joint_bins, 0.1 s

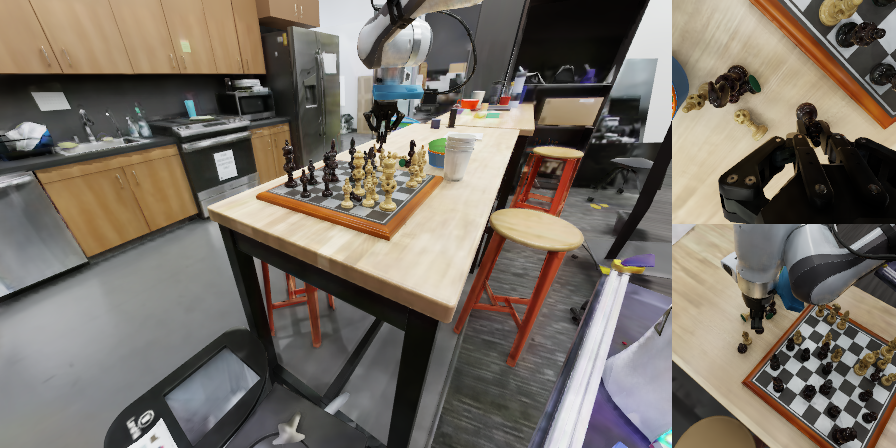R joints -14 37 -11 -75 8 122 12, 712 -288 91, 12 -6 -99, 61 79 3, 20. Camera 152 424 271, 65 -58 -49, -67 -74 -3

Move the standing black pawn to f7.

132 124 127 133 126 118 138 0
